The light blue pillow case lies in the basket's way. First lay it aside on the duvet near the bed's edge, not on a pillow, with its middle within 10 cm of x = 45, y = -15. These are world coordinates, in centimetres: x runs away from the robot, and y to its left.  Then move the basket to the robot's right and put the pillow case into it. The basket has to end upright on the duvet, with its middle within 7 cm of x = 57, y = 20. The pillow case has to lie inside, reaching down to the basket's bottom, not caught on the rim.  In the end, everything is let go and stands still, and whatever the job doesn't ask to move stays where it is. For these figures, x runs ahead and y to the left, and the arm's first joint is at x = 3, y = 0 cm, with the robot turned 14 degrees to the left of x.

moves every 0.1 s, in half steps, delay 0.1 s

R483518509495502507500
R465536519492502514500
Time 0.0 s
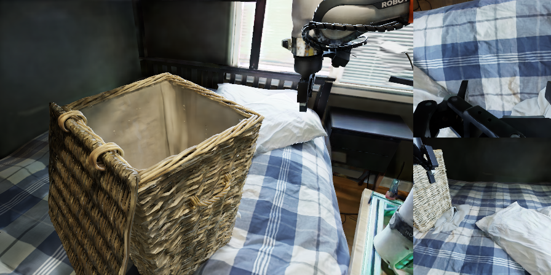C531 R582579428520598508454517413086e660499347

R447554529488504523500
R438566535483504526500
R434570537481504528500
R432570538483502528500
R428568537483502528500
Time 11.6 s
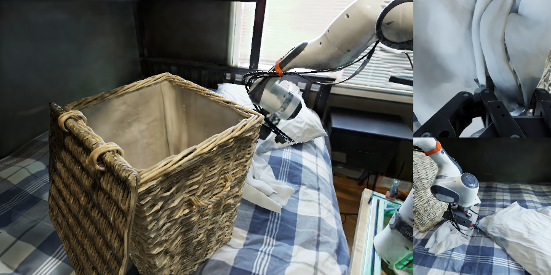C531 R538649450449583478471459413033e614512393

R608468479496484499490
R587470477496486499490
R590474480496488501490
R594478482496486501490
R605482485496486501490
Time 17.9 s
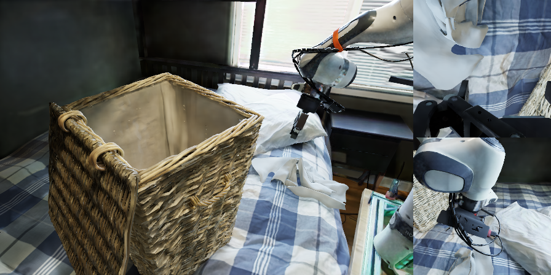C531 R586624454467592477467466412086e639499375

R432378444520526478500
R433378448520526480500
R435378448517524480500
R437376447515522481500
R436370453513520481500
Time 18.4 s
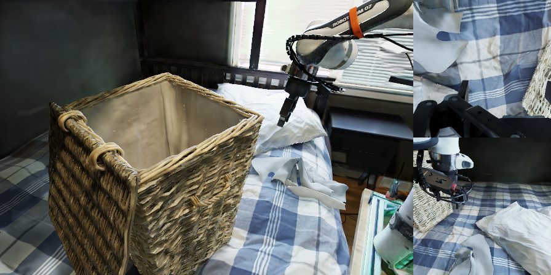C531 R570604443478597488451479415086e646497357

R433368458513518481500
R431366462511518484500
R428368465511516484500
R428368467511516484500
R426368468511514484500
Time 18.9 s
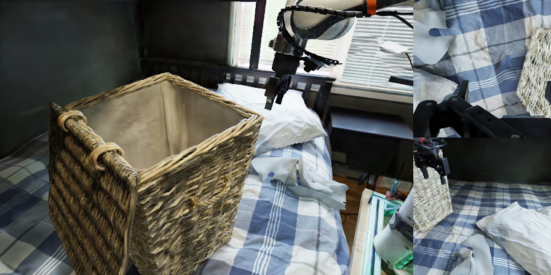C531 R555582432487599494442488420086e647497351

R425368470509514486500
R419370473509514486500
R413376474508514486500
R405382474508514486500
R405404474506512489500
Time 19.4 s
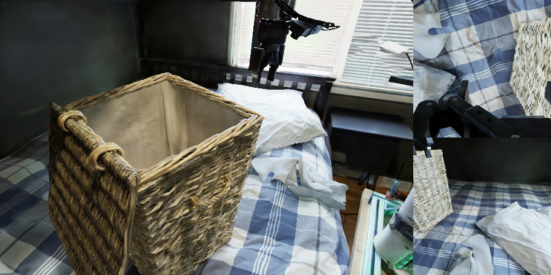C531 R542559422494600499435496424086e643497352

R406422478506510489500
R410438479506510491500
R433456493505508493500
R431468489505508495500
R426476484505506495500
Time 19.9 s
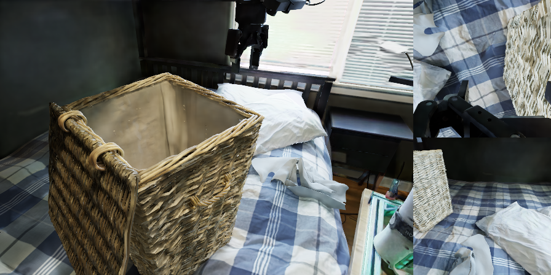C531 R528548414500600501432500427086e633498360

R415478474505506495500
R431482481505506495500
R433488482506506497500
R438492488506506497500
R440492487506504499500
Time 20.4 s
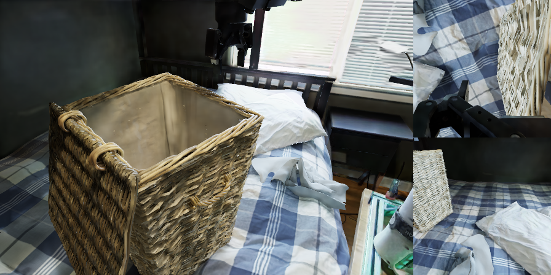C531 R516547407503600501430503428086e624500366

R444492486506504499500
R451492489504504499500
R458490494504504499500
R465490499504504499500
R469490500506504501500
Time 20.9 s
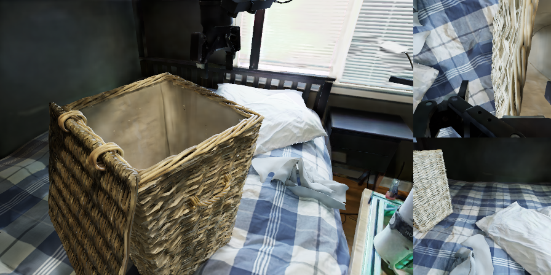C531 R509548403504600501430503429086e618503370

R471488500506504501500
R473488499506502501500
R473488499506502501500
R476490501506502501500
R482490503506504501500
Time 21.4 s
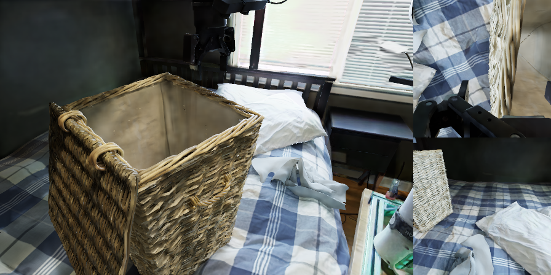C531 R505549402504600501430504429086e615504371

R487488507506504499500
R489488508
R489486508
R489488508
R491490506
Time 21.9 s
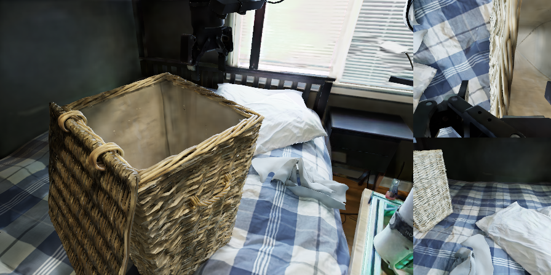C531 R504548402504600502429505430086e613505372

R494494503
R498496502
hold
hold
hold
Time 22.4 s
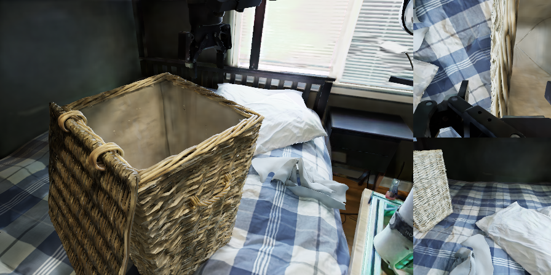C531 R503547402504600504428506431086e612505372

hold
R498508498505498507500
R495516497511498512500
R491526496520496520496
R497536496527496525500
R506554501527498521491
R515570505522500518495
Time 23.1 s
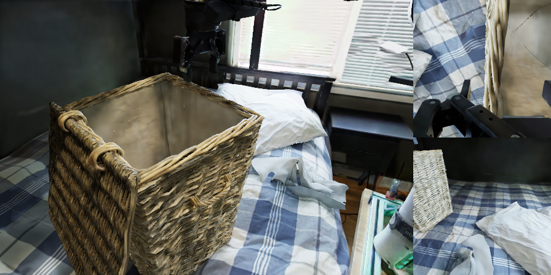C531 R498550401496599510429504429081e615504370

R522560510516502511500
R522562518512502508496
R521556524507502507495
R519552525505502505500
R519542523505502505500
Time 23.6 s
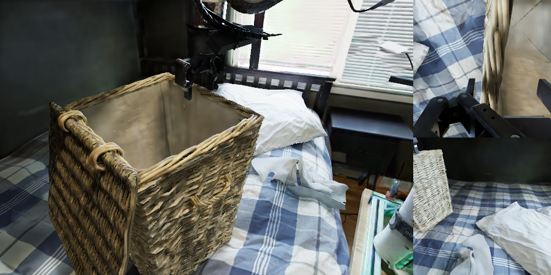C531 R497560401491598516430505429072e620501366

R516534519505502505500
R516528517505502505500
R516524517505502505500
R514524518505502505500
R514524518503502506500
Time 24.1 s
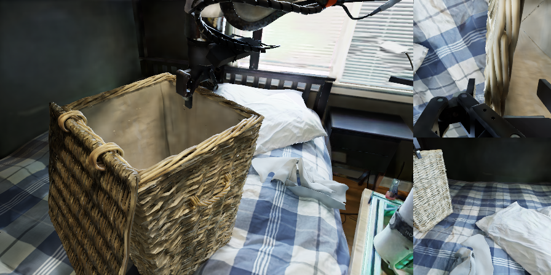C531 R497566402491598517430506429072e620501366

R514522518503502506500
R513518516503502506460
R513514516503502506460
R513510514503502506460
R513510514503502506460
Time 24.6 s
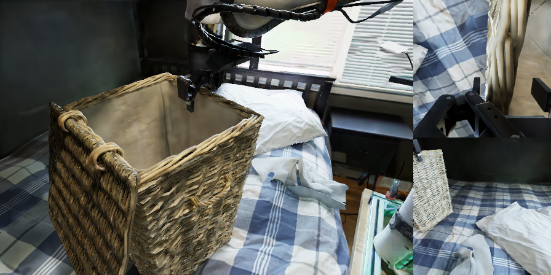C531 R497569403491598517429506429056e621501366

R513510514503502506460
R511510514503502506460
R510510510503500506466
R507510503501500506475
R504510501501498506479
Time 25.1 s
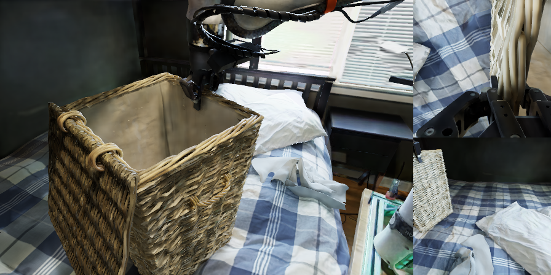C531 R498569405492598518429506430021e621501366

R504510501501498506479
R506512501501500506479
R506512501
R506512501
R506512501
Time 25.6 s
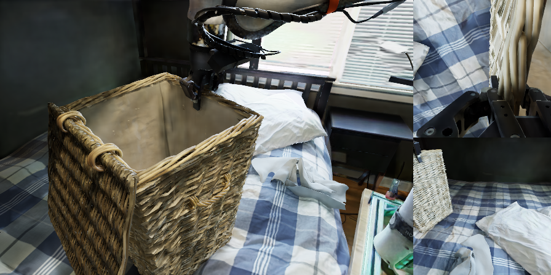C531 R498569405490598518429506430021e622501366

R513494506502500500490
R516476511
R526456519504498497490
R534438528506498497490
R552430549505498495490
R573424569505498495490
R575424569505498495490
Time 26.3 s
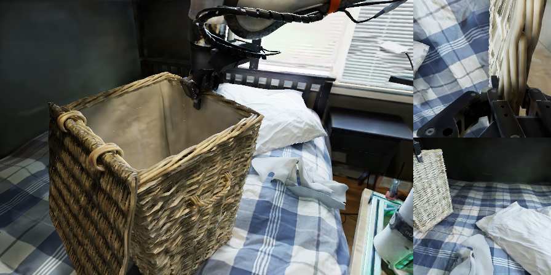C531 R499568406490598518429506430020e622501365

R587428581506498497490
R591434580506498499490
R583438567
R587440569
R589442570505496503490
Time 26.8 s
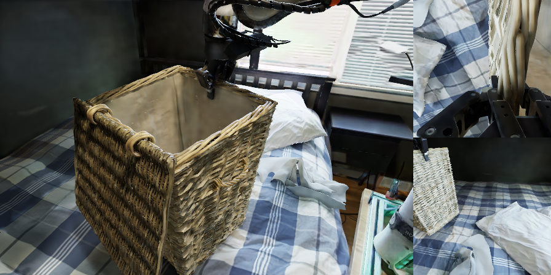C531 R509565418493598519429509430020e626499364

R582444563505496503490
R583442569505496505490
R583442571505496505490
R576444565505496507490
R577444569505496507490
